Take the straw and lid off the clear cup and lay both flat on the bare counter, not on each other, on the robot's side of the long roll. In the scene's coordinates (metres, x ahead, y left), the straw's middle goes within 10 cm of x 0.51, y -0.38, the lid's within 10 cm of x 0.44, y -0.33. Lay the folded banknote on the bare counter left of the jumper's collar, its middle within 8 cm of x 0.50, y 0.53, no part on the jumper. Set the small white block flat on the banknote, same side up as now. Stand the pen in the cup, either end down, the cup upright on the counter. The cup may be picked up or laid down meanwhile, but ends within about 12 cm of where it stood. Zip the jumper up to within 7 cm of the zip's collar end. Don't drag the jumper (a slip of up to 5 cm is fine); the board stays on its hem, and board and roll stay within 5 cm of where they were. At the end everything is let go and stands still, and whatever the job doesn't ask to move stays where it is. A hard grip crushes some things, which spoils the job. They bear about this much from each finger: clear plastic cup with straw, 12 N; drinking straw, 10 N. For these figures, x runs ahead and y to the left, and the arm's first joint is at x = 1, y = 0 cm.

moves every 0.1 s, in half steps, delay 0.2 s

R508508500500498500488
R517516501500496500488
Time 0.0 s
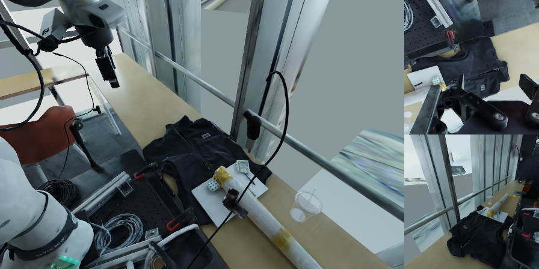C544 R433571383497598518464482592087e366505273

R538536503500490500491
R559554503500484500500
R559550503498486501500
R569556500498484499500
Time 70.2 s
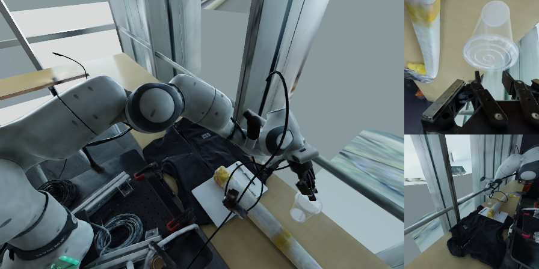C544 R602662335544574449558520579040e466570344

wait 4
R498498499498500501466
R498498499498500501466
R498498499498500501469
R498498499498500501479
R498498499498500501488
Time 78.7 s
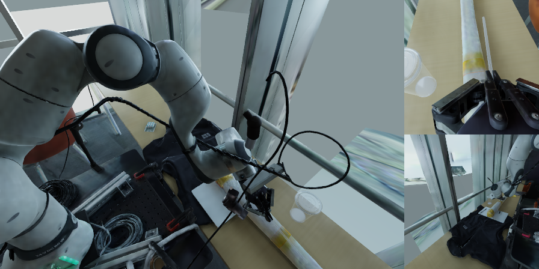C544 R556672315545564438416508447006e456541345

R470562442499490504500
R475564436499490504500
R478562440499492504500
R482558447501492504500
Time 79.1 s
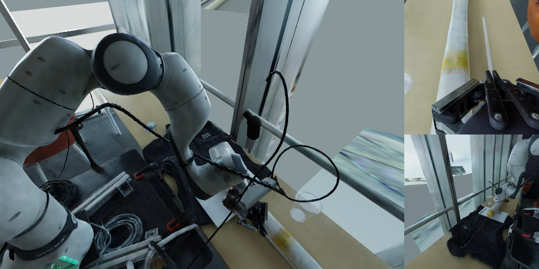C544 R552681304546563437419501441006e457547347

R486556458502494501500
R488554468504496501500
R494550479506496500500
R497548488506496500500
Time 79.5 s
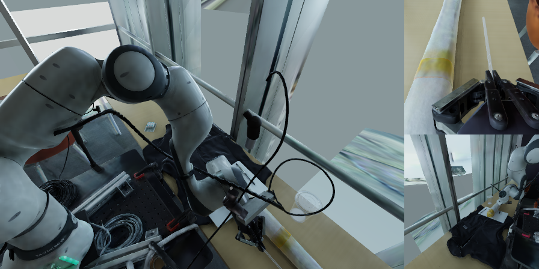C544 R550687297547562437421498439006e459552348

R497544497508498500500
R498540501508500500500
R497534505510500499500
R497532505510500499500
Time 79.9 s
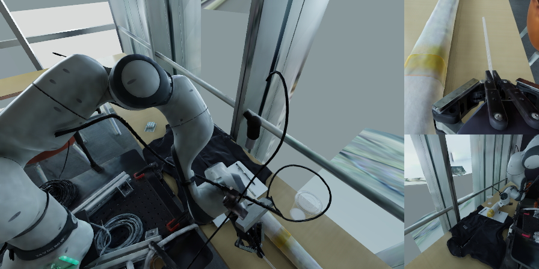C544 R550691295548561437422497438006e460557349

R495534504510502499500
R495534504510502499500
R495532504510502499500
R493532504511502501500
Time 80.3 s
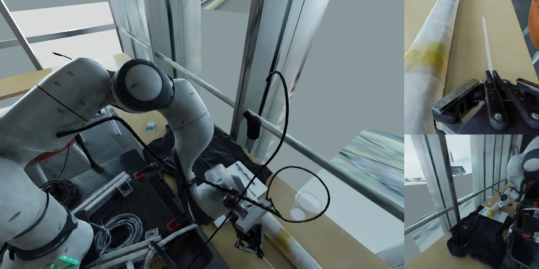C544 R551693295548561437422497438006e460559349

R493528504511502501500
R491526505511502501500
R491522505511502501500
R491522505511502501500
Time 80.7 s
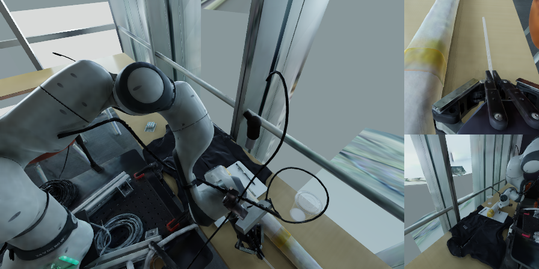C544 R551694295548561437422497437006e460561350

R491522505513502500500
R491520505513502500500
R492518502509502502500
R496510499
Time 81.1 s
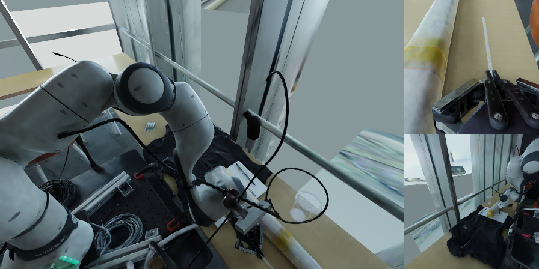C544 R550696295548562438422498438006e461561349

R498504501
R499502504
R499500504
hold
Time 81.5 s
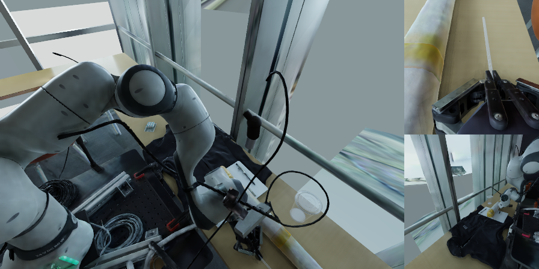C544 R550697295547564439421500438006e461562349

hold
hold
hold
hold
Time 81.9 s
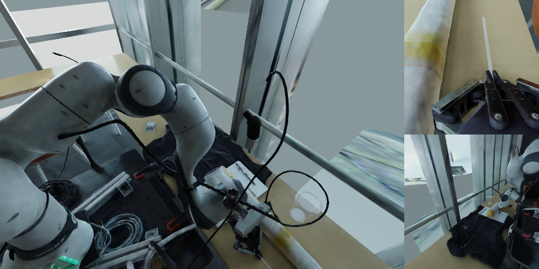C544 R550697296547564440422500438006e461562349

R496490501500500500540
R495482504500500500540
R487458512499500498540
R481436520499502498540
R473406535499502498540
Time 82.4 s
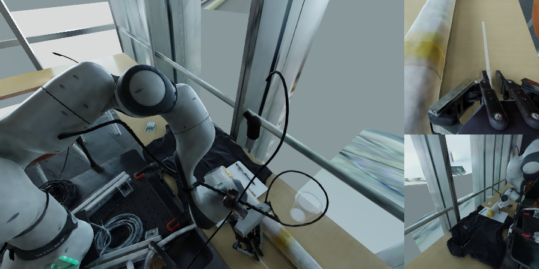C544 R550696296548564440422500438031e460559349

R467384545498502499540
R472374560491502498540
R477376571489504497534
R487396577486506496525
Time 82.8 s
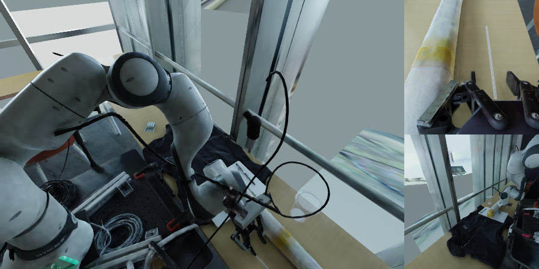C544 R550687302550564441422502437062e457552349

R492420578484508496516
R496438570484508496508
R512456567484506496500
R530464566484502496500
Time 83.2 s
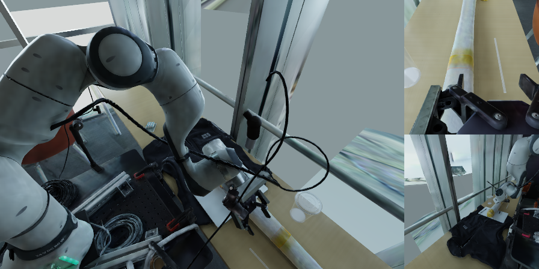C544 R552674315552558437422502438087e452543351

R537472562486500496500
R551484558486496494500
R560498553484494494500
R565510550483492492500
